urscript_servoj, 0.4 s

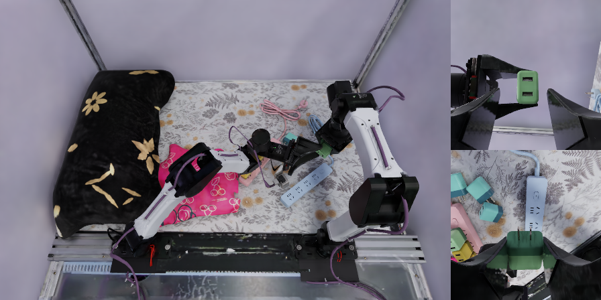R joints 1 88 86 -76 15 50, 287 -314 186, 21 -25 -94, -76 -65 0, 41. L joints -54 140 93 60 57 87, 266 -273 183, -37 -92 10, 11 -15 -98, 61. Camera -181 3 952, 51 2 -86, 1 -100 -2
servoj([0.0256, 1.5360, 1.4939, -1.3246, 0.2651, 0.8715]) # right
rq_move(135) # right
servoj([-0.9345, 2.4497, 1.6162, 1.0528, 0.9945, 1.5249]) # left
rq_move(75) # left

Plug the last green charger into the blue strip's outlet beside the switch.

rq_move(255) # right
servoj([-0.9658, 2.4934, 1.7116, 0.9713, 0.9293, 1.5451]) # left
rq_move(128) # left
